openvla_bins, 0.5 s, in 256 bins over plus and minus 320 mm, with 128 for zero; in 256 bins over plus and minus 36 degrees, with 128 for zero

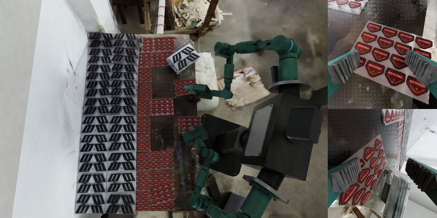R 175 -138 1483, -81 -16 57, -49 -36 -80, 80. L 176 130 1453, -22 -41 88, 94 -34 8, 80. Camera 1471, 0 -21 -98

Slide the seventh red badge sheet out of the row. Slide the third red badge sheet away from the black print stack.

139 131 127 128 128 128 255 138 122 129 128 128 128 255
